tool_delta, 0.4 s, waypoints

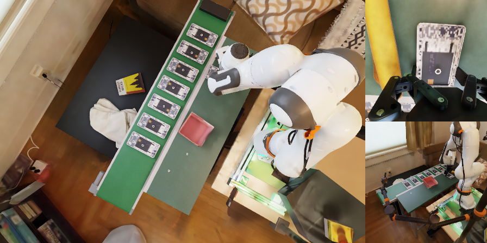R 208 1115 346, -1 100 0, -41 0 -91, 80. Camera 1407, 0 100 10, 100 0 0

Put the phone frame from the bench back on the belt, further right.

R500505465500501500460
